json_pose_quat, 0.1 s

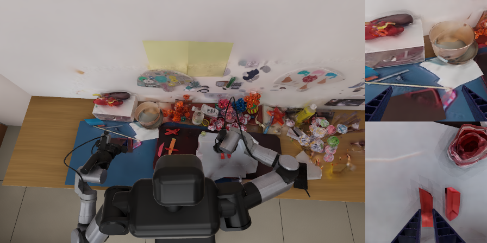R 283 -273 38, 9 0 -100, 0 -100 0, 18. L 349 325 180, 80 -20 -56, -25 -97 -1, 103. Camera 7 -46 1308, 35 1 -94, -3 -100 -2
{"right": {"position": [0.283, -0.273, 0.038], "rotation": [0.001, -0.999, 0.000, -0.046], "gripper": 0.018}, "left": {"position": [0.349, 0.325, 0.180], "rotation": [0.053, 0.875, -0.114, 0.467], "gripper": 0.103}}

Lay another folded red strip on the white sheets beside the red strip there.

{"right": {"position": [0.283, -0.275, 0.033], "rotation": [0.000, -0.999, 0.002, -0.046], "gripper": 0.003}}
